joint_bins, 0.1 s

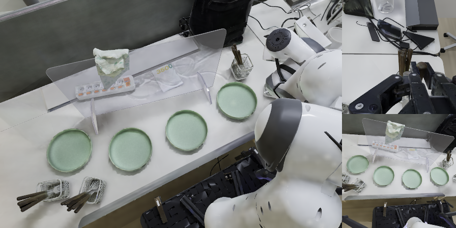R joints -27 10 -25 -125 -67 155 -82, 380 -538 306, -2 -71 -70, -100 2 1, 15. Camera 138 173 1039, 34 -17 -92, -45 -89 0

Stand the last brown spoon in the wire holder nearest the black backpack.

128 130 127 130 126 129 130 0
